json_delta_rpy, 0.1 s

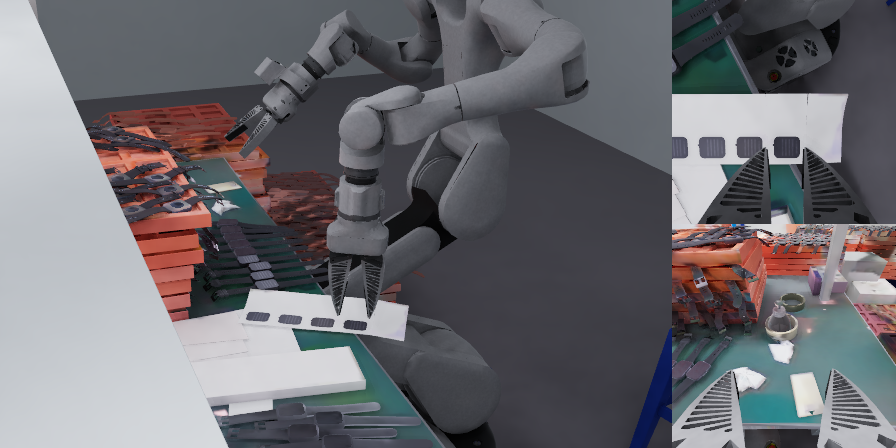R 190 -288 123, 75 -1 -66, -1 -100 0, 119. L 180 431 40, 3 -2 -100, -88 47 -4, 45. Base. Camera 741 1809 813, -33 -86 -38, -93 36 0

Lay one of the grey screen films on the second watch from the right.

{"left": {"position": {"x": -0.2, "y": -0.6, "z": -3.0}, "rotation": {"roll": 0.0, "pitch": 0.0, "yaw": -0.1}, "grip": 0.38}}
